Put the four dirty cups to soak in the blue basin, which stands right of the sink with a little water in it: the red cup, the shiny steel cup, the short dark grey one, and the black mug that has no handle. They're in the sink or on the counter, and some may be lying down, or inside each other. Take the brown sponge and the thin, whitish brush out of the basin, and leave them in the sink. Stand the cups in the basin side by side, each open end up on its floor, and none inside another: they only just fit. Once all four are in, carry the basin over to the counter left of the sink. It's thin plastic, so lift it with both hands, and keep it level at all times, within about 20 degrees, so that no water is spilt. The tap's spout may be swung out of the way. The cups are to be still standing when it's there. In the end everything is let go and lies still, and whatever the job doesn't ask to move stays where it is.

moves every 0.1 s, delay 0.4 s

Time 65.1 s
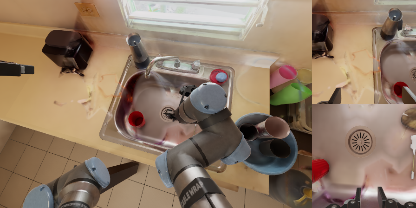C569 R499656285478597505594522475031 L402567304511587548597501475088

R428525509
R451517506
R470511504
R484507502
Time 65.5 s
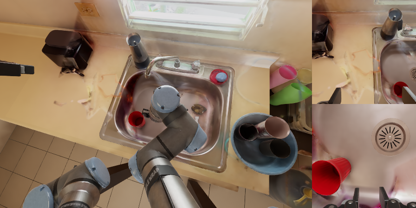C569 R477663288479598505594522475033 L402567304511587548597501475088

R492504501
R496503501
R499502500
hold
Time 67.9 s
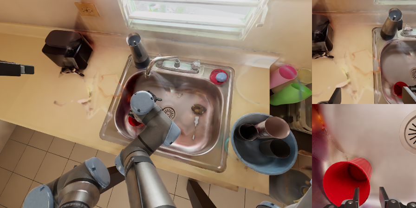C569 R461676291479598505594521475033 L402567304511587548597501475088

R498505501501500499468
R499503501501500499468
hold
R500500500500500500481
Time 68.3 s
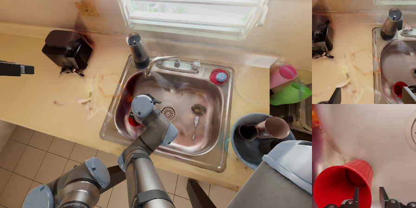C569 R459683291479598505594521475033 L402567304511587548597501475088

R500500500
hold
hold
hold
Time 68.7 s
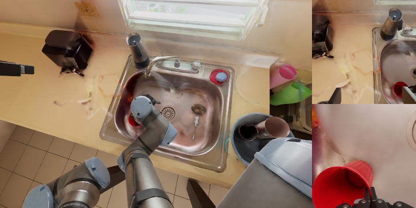C569 R459684291480598506595521475005 L402567304511587548597501475088

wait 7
R501485499
R501471499
R516455494500501500496
R529443490500502500496
R551437482500504500496
R569436476500504500496
R582437471500505500496
R590439468500505500496
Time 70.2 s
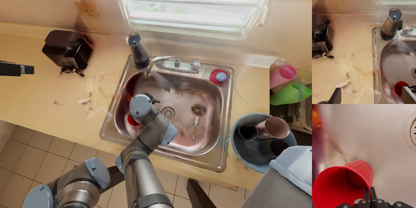C569 R460677291480598506594521475005 L402567304511587548597501475088

R595441465500505501496
R598444464500506501496
R600446463500506501496
R601448462500506500496
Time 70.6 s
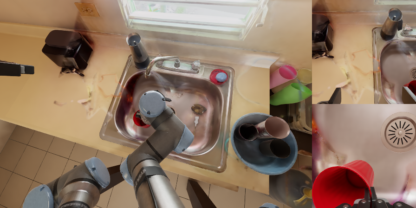C569 R477662285480598507594521471005 L402567304511587548597501475088

R602450461499506500496
R602451461499505500496
R603453461499505500496
R603454461500505500496
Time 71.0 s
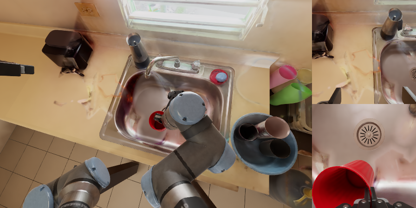C569 R497650278480598508592521467005 L402567304511587548597501475088

R603456460500505500496
R604458460500506500496
R604459460500506501496
R604460460500506501496
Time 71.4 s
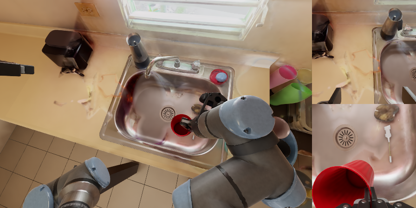C569 R525637269481598508590521463004 L402567304511587548597501475088

R605463460500506501496
R606466459500505501496
R602474461500505500496
R597482463501505500496
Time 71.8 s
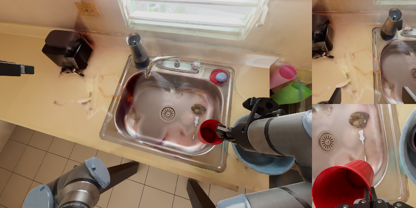C569 R550627260481598509588521458004 L402567304511587548597501475088

R578496469501504500496
R561508476501504500496
R539510484
R523509490
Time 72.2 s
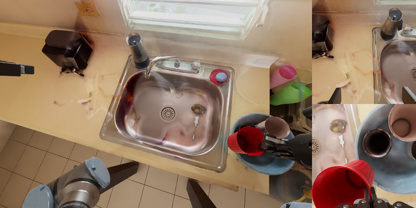C569 R575620251482598510586521454004 L402567304511587548597501475088

R512506494
R505504496
R502502498
hold
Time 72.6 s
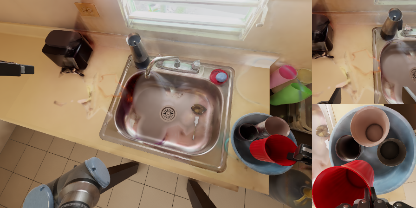C569 R589621245482598511585521452004 L402567304511587548597501475088

hold
hold
hold
hold
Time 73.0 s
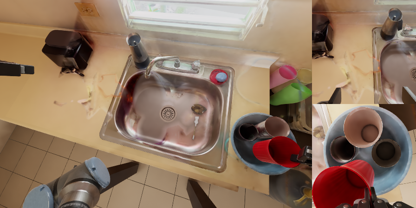C569 R591622245482598511585521451004 L402567304511587548597501475088

R499511499
R499523498500500501497
R499543499
R499560499
R499563499
R499561499
R500550499
R500541499
